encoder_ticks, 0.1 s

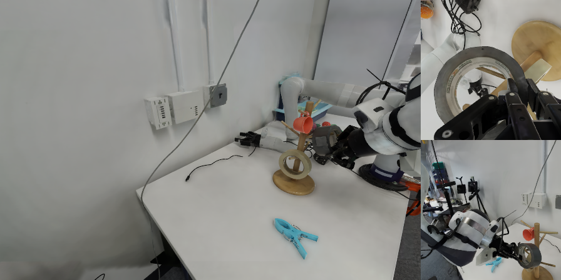R joints -7 7 -6 -137 -114 163 69, 568 -132 205, 59 -43 -69, -23 73 -65, 16. Camera 444 464 513, 70 -55 -45, -64 -77 -5
1965,2125,1982,494,756,3900,2830,16

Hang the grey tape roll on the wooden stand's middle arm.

1963,2158,1984,524,736,3912,2849,0
